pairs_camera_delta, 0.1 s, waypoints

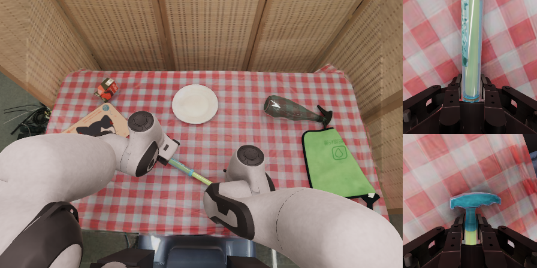R 111 228 832, -4 53 84, -48 73 -49, 17. L -167 84 892, -2 36 93, -50 80 -32, 25. Camera 885, 1 -36 -93

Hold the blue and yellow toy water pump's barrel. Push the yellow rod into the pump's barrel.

R: position x=-50 y=-23 z=-3 rotation rx=-0.7 ry=+0.3 rz=+1.1 grip=-16 | L: position x=+0 y=+0 z=+0 rotation rx=-0.3 ry=+0.1 rz=+0.5 grip=-25
